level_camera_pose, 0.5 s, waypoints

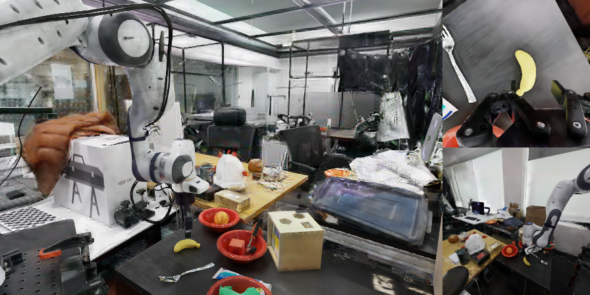R -134 492 843, -1 100 0, -30 -1 95, 60. Camera 557, 0 21 98, 100 1 0
R467623461499600500470499595060

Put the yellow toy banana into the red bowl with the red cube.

R467634460500600500473500596058
